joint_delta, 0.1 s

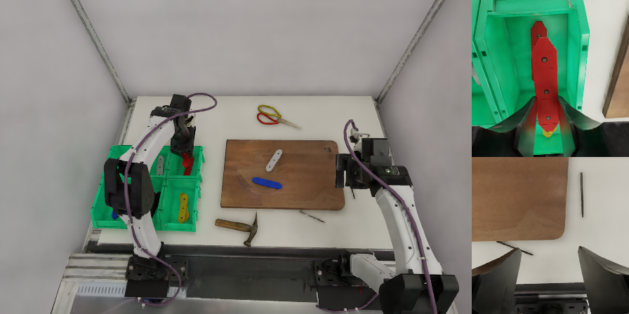R joints 0 62 58 -53 0 0, 250 -307 175, 55 -1 -83, -1 -100 0, 70. L joints -12 107 92 -57 -2 -8, 378 234 121, 28 -2 -96, -4 -100 0, 24. Camera -153 13 975, 52 4 -85, 3 -100 -3

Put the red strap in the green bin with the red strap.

R500500500500500500501 L508467479522491496476
